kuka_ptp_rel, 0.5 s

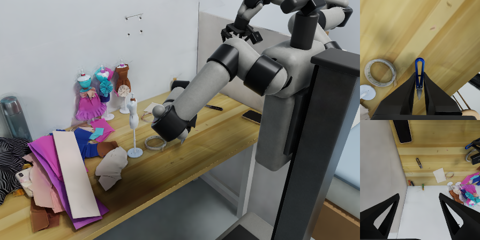R joints -35 83 -4 -140 -5 -46 -89, 369 -180 351, 30 -1 -95, 4 100 0, 90. L joints -21 59 -45 -134 46 71 1, 333 130 60, 15 -22 -96, -79 -61 1, 17. Camera -409 805 772, 63 -55 -54, -66 -75 0

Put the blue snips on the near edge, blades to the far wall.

R: GRIP(89.4)
L: PTP_REL {A1 -0.07, A2 -0.05, A3 -0.06, A4 0.04, A5 0.16, A6 0.03, A7 0.16}
L: GRIP(0.0)
